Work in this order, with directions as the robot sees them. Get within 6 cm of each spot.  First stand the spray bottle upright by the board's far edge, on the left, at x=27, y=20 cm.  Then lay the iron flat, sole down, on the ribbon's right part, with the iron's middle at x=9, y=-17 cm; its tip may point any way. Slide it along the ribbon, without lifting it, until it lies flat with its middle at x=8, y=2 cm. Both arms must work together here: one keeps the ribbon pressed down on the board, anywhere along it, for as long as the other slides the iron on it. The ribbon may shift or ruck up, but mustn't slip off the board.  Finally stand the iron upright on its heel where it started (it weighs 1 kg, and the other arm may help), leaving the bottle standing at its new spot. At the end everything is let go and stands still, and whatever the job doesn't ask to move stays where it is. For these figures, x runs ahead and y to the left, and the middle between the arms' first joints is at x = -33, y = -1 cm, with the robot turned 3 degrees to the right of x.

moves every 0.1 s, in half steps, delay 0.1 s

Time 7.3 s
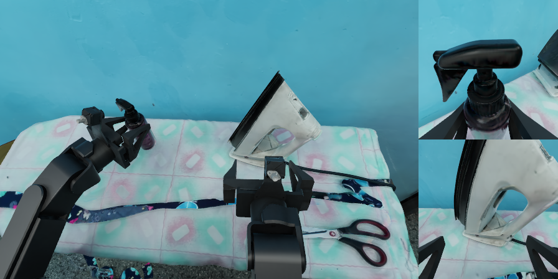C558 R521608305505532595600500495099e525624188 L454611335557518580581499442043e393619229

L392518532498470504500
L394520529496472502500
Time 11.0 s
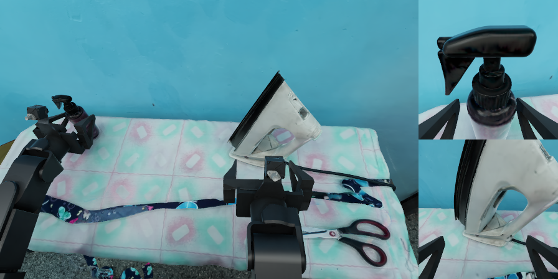C558 R521608305505532595600500495099e525624188 L411621349519521596598499481069e386618227

L504488500
L504492500
R502502500502504500500 L501492488
R504502500504508502500 L498490478
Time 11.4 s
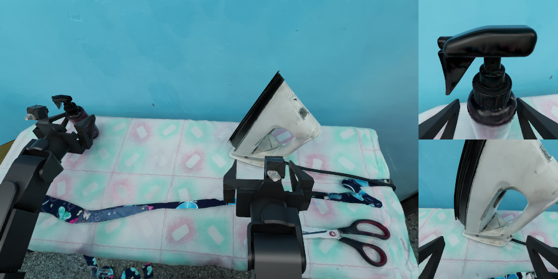C558 R521608305505532595600500495099e525624188 L411621349519521596598499481069e386618227

R506506500510514505491 L493484452
R508510499514522505491 L483492431498500500500
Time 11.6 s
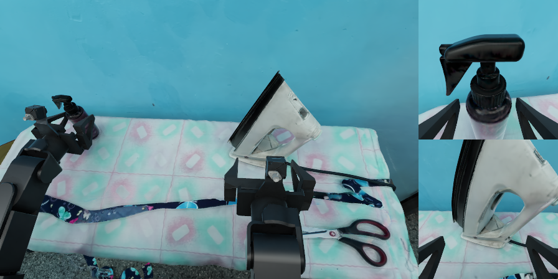C558 R522607305508528596600501491097e524625188 L412620347519521596598500480069e386619225

R512530495513528507485 L466498408492500503500
R514536493515530509490 L459492401490500503500
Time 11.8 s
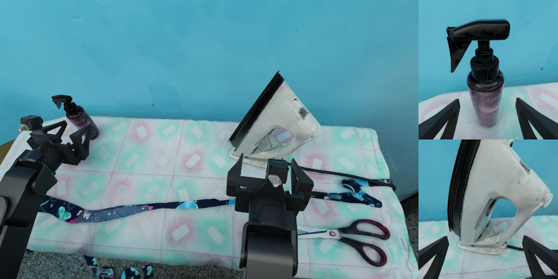C558 R523606305516521596598503483087e519625187 L410622339519524595598500480069e384620218

R516536493515532511485e459502491 L455494395488500505495
R516536495513532511490e470500498 L457500395486500505495
